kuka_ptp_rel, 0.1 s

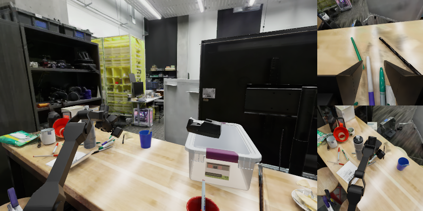R joints 36 148 132 -26 9 28, 560 369 60, 68 29 -67, 17 -95 -25, 40. Camera -113 -427 442, 83 52 -19, 53 -85 0

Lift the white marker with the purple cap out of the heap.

PTP_REL {A1 -0.09, A2 -0.06, A3 -0.27, A4 0.23, A5 -0.21, A6 -0.08}
GRIP(40.4)
